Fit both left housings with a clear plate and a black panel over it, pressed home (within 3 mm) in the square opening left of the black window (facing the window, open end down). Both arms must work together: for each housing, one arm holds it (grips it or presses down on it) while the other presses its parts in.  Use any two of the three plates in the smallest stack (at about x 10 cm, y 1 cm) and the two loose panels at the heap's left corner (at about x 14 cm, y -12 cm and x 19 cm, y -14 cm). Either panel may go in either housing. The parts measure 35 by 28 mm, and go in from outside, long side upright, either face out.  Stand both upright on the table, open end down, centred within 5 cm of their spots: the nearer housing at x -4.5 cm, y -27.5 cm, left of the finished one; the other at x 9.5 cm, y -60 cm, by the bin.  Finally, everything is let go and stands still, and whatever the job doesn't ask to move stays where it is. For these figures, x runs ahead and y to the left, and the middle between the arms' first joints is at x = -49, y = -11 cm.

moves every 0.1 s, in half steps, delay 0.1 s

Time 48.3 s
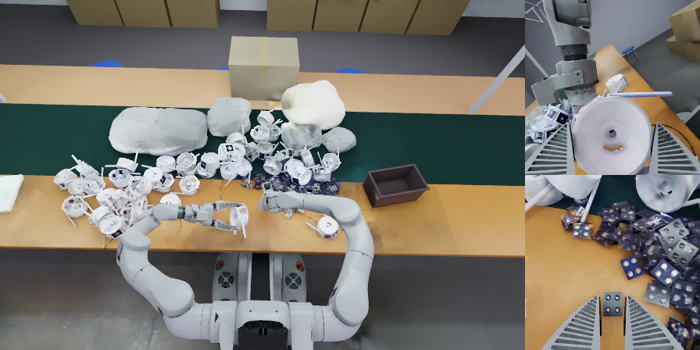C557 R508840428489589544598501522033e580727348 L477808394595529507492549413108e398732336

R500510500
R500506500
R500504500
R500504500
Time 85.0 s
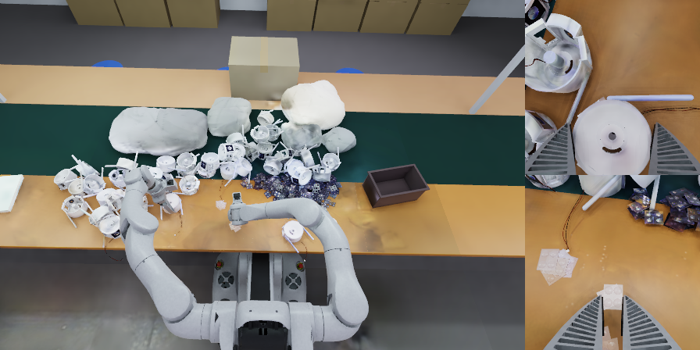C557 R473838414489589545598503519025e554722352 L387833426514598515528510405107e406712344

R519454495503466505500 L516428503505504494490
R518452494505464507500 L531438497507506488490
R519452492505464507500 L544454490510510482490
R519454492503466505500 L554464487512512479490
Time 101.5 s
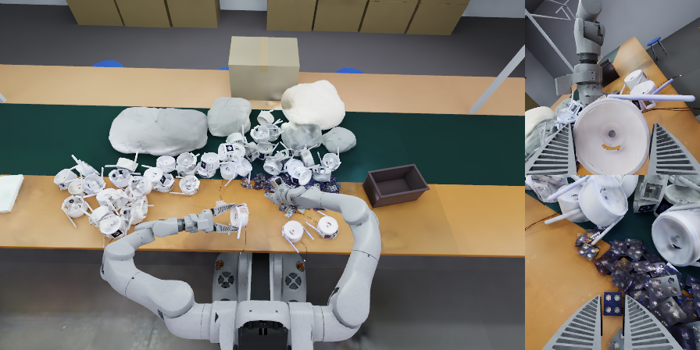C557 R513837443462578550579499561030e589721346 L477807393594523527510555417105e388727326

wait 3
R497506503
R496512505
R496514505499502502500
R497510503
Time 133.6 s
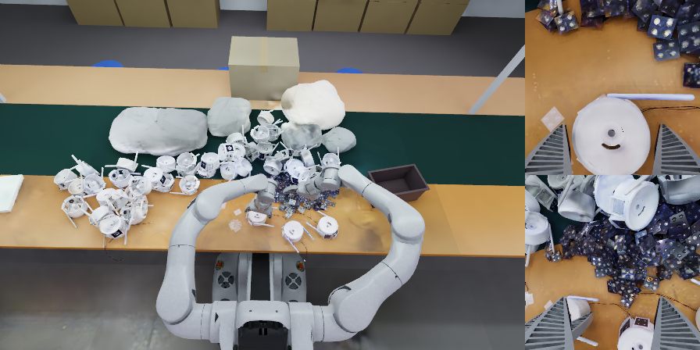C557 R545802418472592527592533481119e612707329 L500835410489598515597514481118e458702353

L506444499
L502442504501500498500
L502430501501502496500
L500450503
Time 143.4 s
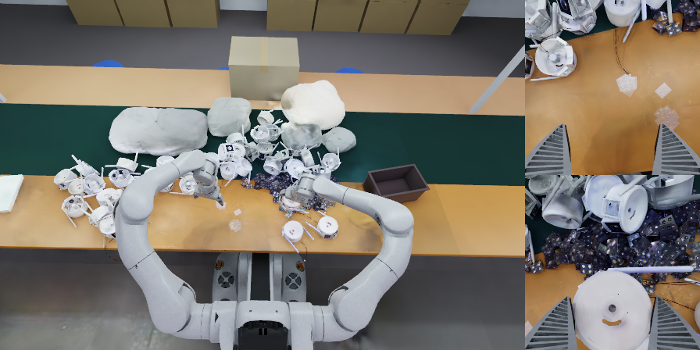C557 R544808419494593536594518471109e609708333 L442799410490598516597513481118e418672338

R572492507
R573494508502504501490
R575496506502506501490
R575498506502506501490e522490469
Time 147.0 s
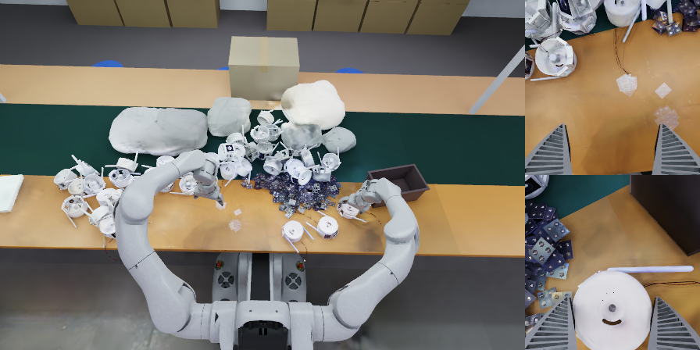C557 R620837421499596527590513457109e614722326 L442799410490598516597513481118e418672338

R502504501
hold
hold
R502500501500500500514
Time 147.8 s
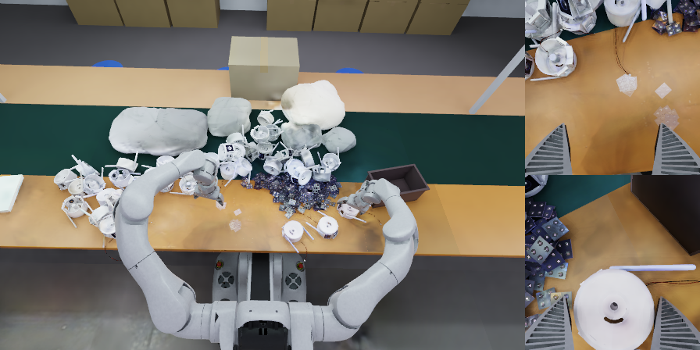C557 R620837421499596527590513458119e614722326 L442799410490598516597513481118e418672338

hold
hold
R501478496
R500456490
R500436484
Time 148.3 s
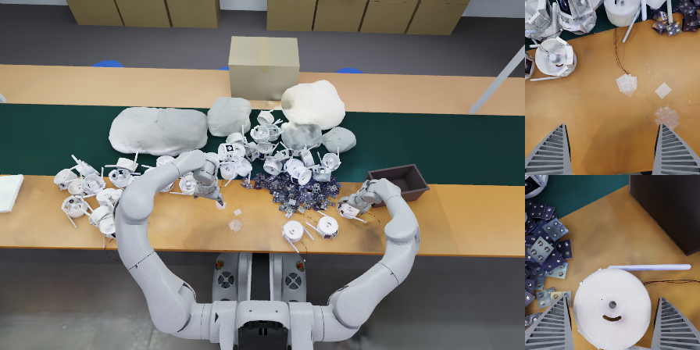C557 R621834420500596527590512458119e616720324 L442799410490598516597513481118e418672338

R498426480
R494410479
R493402477
R494438488
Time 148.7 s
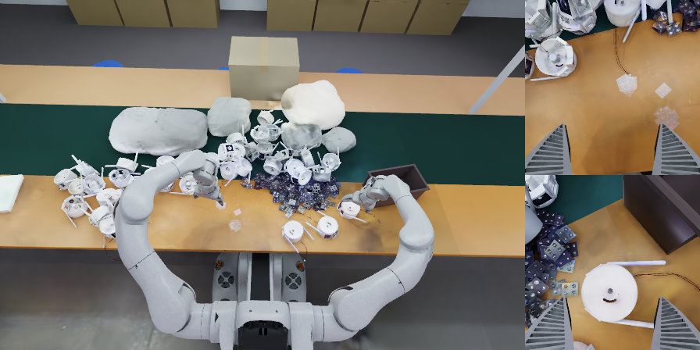C557 R621817415500596527590512457119e620714319 L442799410490598516597513481118e418672338

R494476498
R494498498
R493500497
R493500497
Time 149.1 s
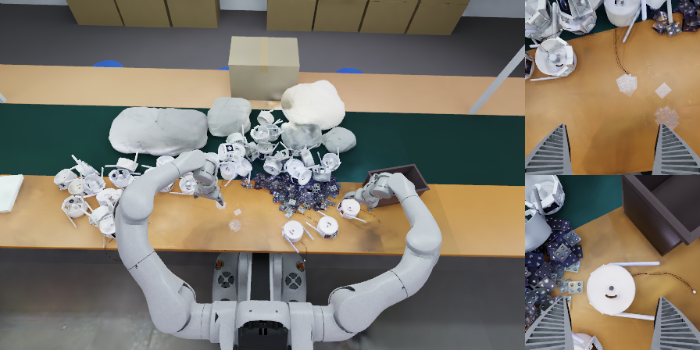C557 R621814415500596528590512457119e621711316 L442799410490598516597513481118e418672338

R494502498
hold
hold
hold
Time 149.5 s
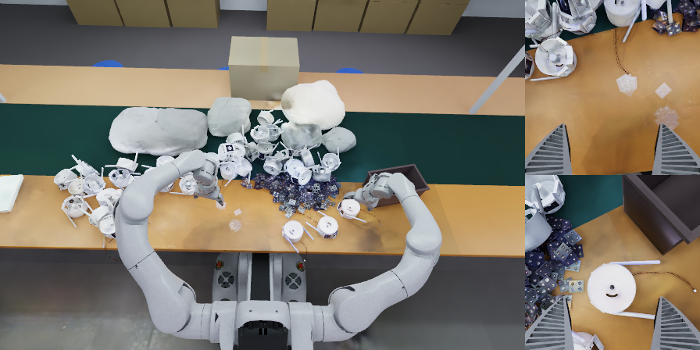C557 R621814415499596528590513457119e621711316 L442799410490598516597513481118e418672338

hold
hold
hold
hold
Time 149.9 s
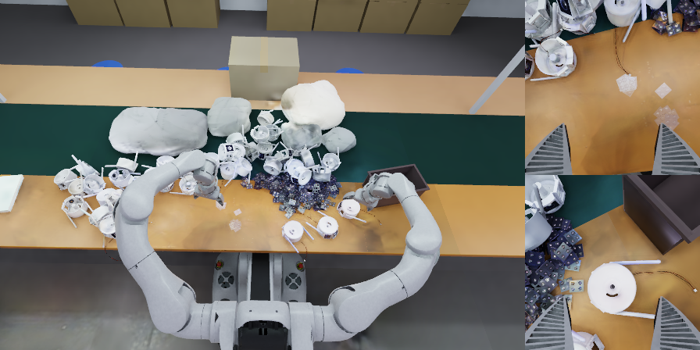C557 R621814415499596527590513457119e621711316 L442799410490598516597513481118e418672338

hold
hold
hold
hold
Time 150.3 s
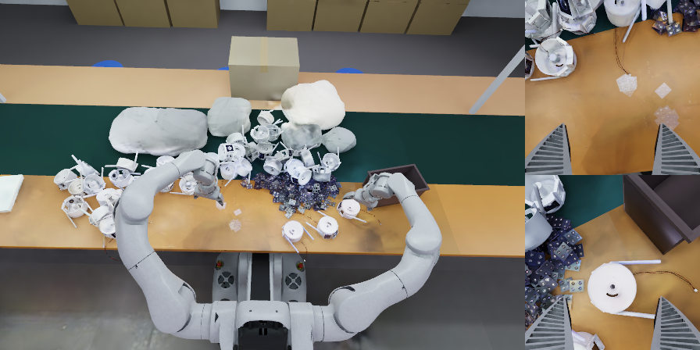C557 R621814415499596527590513457119e621711316 L442799410490598516597513481118e418672338

hold
hold
hold
hold
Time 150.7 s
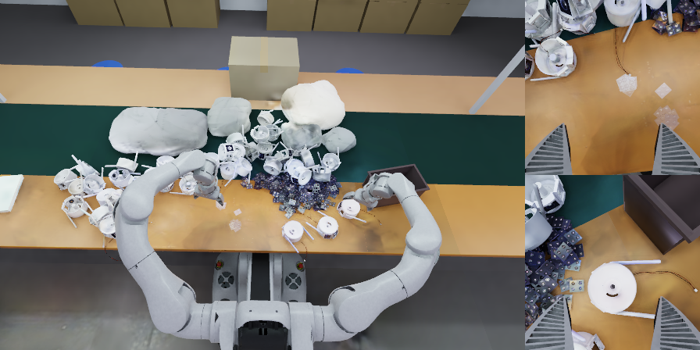C557 R621814415499596527590513457119e621711316 L442799410490598516597513481118e418672338

done
